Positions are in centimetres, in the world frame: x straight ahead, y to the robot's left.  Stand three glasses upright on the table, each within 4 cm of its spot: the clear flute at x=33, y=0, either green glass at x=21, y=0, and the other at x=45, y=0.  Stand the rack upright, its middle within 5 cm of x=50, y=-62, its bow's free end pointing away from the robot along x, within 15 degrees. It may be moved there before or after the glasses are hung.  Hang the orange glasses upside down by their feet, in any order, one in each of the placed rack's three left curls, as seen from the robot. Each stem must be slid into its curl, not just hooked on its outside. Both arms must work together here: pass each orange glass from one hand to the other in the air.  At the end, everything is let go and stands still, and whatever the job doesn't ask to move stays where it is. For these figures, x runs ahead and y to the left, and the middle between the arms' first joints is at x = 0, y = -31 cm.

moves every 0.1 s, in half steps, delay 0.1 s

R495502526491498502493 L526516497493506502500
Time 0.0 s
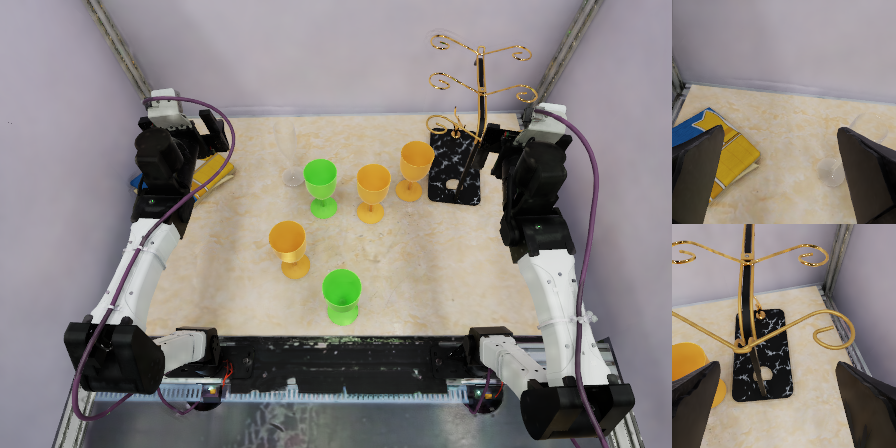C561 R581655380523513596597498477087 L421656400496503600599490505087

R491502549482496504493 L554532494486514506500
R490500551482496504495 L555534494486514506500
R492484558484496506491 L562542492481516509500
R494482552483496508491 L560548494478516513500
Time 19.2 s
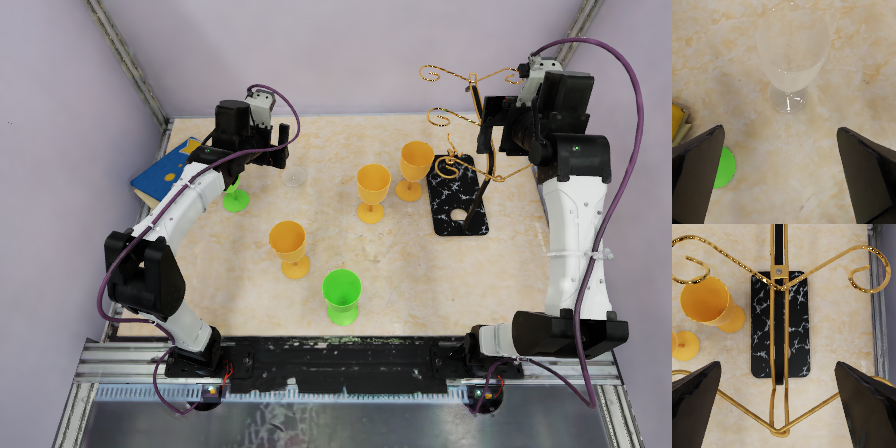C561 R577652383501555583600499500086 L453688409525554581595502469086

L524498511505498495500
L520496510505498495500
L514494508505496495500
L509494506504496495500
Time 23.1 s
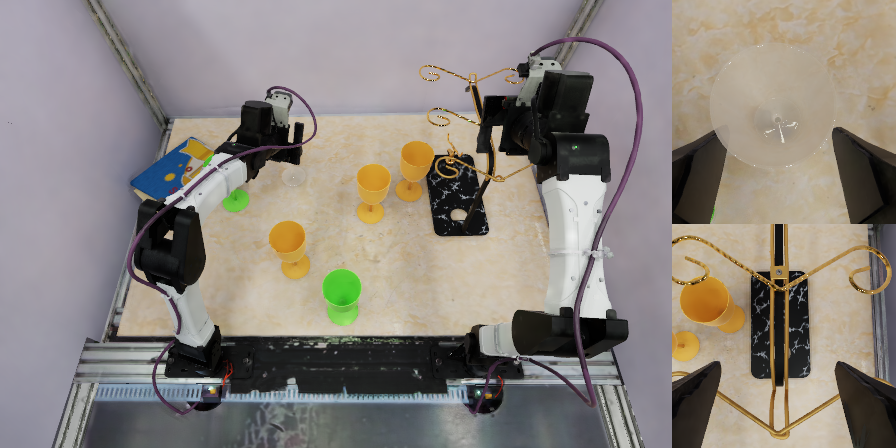C561 R577653383501555583600499500086 L460702421525555579595500470079

L503472536511502497500
L503476536511502497500
L501474534511500499500
L500472531511500499500
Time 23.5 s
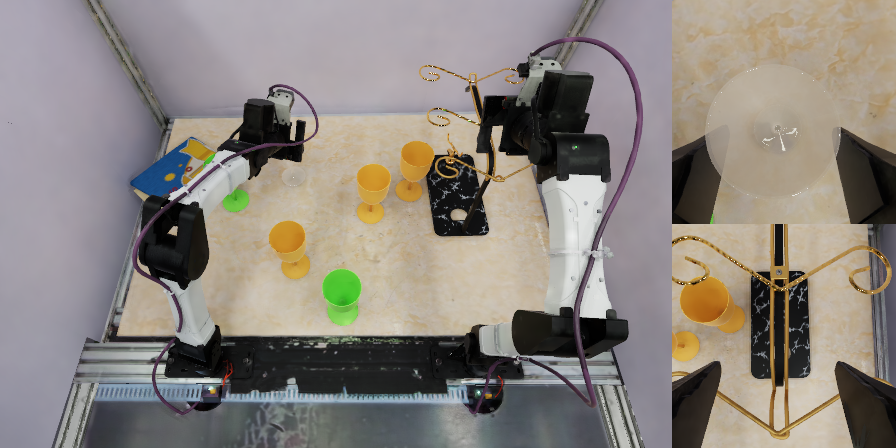C561 R577653383501555583600499500086 L461703423525555580595500470079

L498468524511500499500
L498466522511500497500
L497466520511502497500
L499466520511502497500
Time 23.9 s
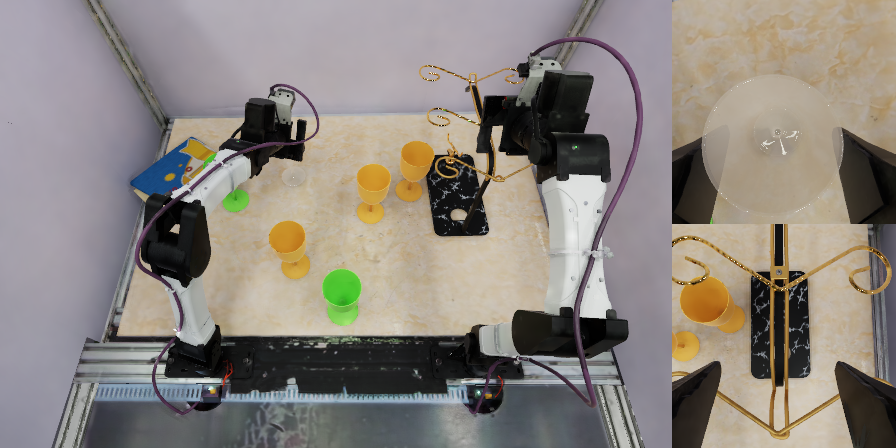C561 R577653383501555583600499500086 L461703424525555580595500470079

L497470518511500499500
L496478514507500498500
L494490507
L495500503
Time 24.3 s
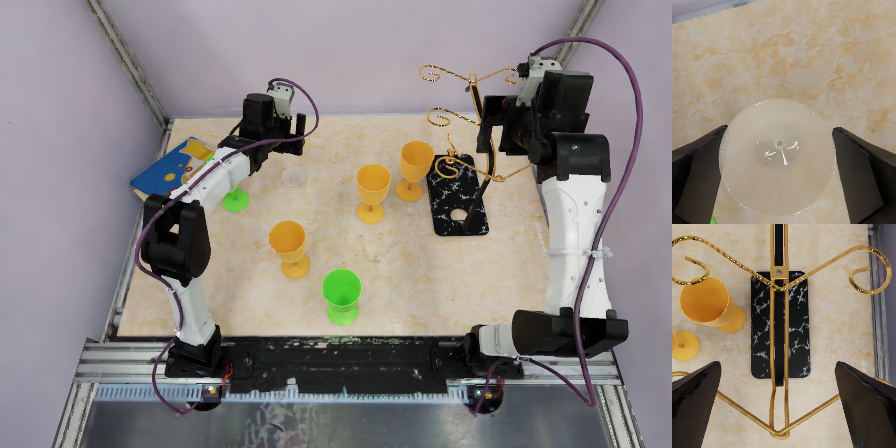C561 R577653383501555583600499500086 L461699427525551582595501470079

hold
L503502497
L505502497
L505502497
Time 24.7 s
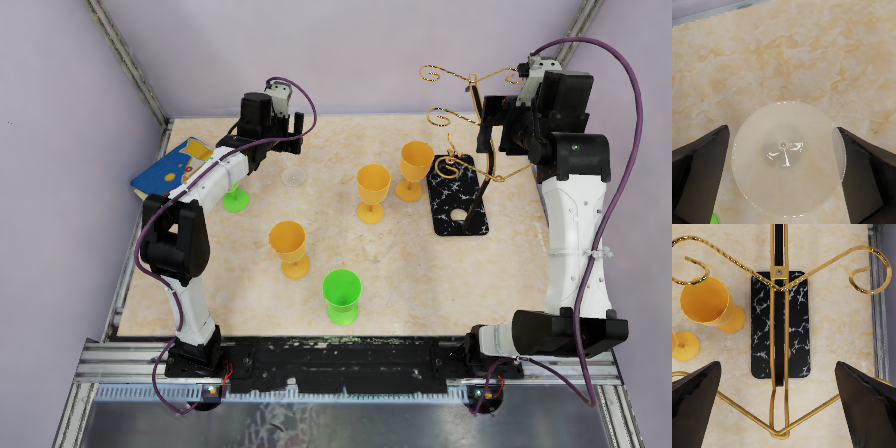C561 R577653383501555583600499500086 L460699427525551583596500471079

L503504497
L502504499
L501504498
L501504498
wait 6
L501502498499500502468
L501502498499500502468
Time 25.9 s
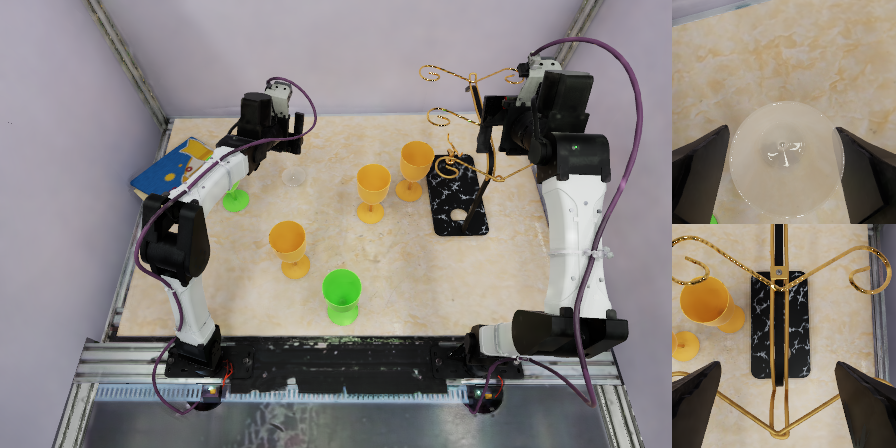C561 R577653384501555583600499500086 L461699427526551582595500470074

L501502498499500502477
L499502498499500502493
L498502499499500502492
L498502499499500502492
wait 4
L492478490500498500490
L487454480500496500490
